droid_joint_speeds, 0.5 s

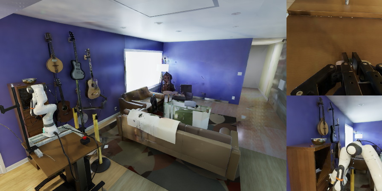R joints -3 26 -3 -145 -3 199 -6, 549 -60 26, 45 -5 -89, -5 100 -8, 12. Camera -2014 610 1016, 56 -78 -28, -81 -58 0

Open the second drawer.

[-0.09, -0.35, -0.01, -0.46, -0.07, -0.17, -0.01, 1.00]
